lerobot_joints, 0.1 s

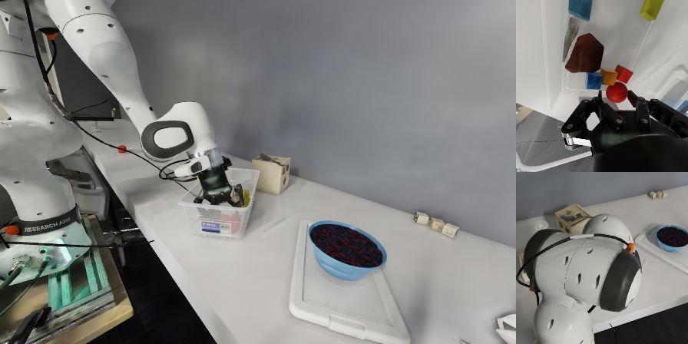R joints -43 -1 -2 -152 -34 168 115, 364 -336 41, 15 -31 -94, 79 -54 30, 63. Camera 63 -749 370, 67 67 -32, 71 -70 5
{"j1.pos": -42.8, "j2.pos": -1.3, "j3.pos": -1.8, "j4.pos": -151.8, "j5.pos": -34.0, "j6.pos": 168.4, "j7.pos": 114.7, "grip.pos": 71}

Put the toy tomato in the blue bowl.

{"j1.pos": -43.3, "j2.pos": 1.7, "j3.pos": -2.1, "j4.pos": -150.3, "j5.pos": -35.8, "j6.pos": 170.8, "j7.pos": 116.4, "grip.pos": 72}
